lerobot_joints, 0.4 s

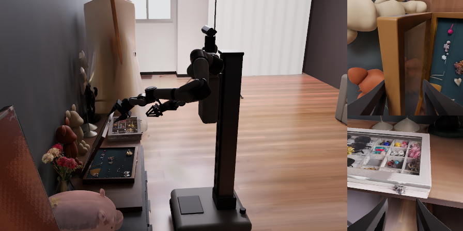R joints 56 35 24 -136 24 7 -13, 384 -279 64, 93 15 -34, 16 -99 0, 35. L joints -28 65 -42 -126 -28 39 -29, 586 216 229, 76 -5 -64, -64 5 -77, 44. Torso joints 597. Base. Camera 443 1913 853, -10 -93 -34, -99 11 0
{"right_j1.pos": 56.2, "right_j2.pos": 34.5, "right_j3.pos": 23.8, "right_j4.pos": -136.4, "right_j5.pos": 24.2, "right_j6.pos": 6.6, "right_j7.pos": -12.8, "right_grip.pos": 39, "left_j1.pos": -27.8, "left_j2.pos": 64.7, "left_j3.pos": -41.8, "left_j4.pos": -126.2, "left_j5.pos": -27.7, "left_j6.pos": 38.8, "left_j7.pos": -29.0, "left_grip.pos": 49, "t1.pos": 596.9, "forward.pos": 0.0, "left.pos": 0.0, "turn_left.pos": 0.0}

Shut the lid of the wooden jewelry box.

{"right_j1.pos": 56.2, "right_j2.pos": 34.5, "right_j3.pos": 23.8, "right_j4.pos": -136.4, "right_j5.pos": 24.2, "right_j6.pos": 6.6, "right_j7.pos": -12.8, "right_grip.pos": 39, "left_j1.pos": -14.1, "left_j2.pos": 72.3, "left_j3.pos": -44.9, "left_j4.pos": -132.4, "left_j5.pos": -29.1, "left_j6.pos": 40.4, "left_j7.pos": -6.6, "left_grip.pos": 51, "t1.pos": 596.9, "forward.pos": 0.0, "left.pos": 0.0, "turn_left.pos": 0.0}
